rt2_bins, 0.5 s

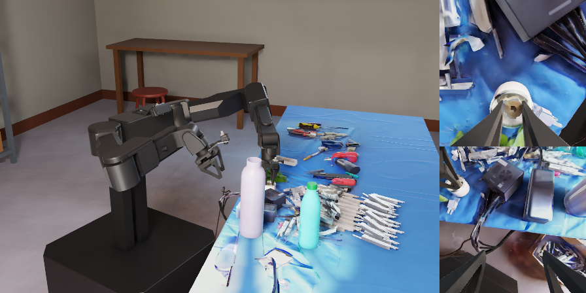R 551 -80 133, 54 28 -79, 46 -89 0, 67. L 630 131 35, 12 -13 -98, -74 -68 0, 22. Base. Camera 1449 -1362 798, -54 77 -34, 82 57 0

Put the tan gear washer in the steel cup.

0 128 128 128 128 128 128 81 128 128 128 128 128 127 162 128 128 128
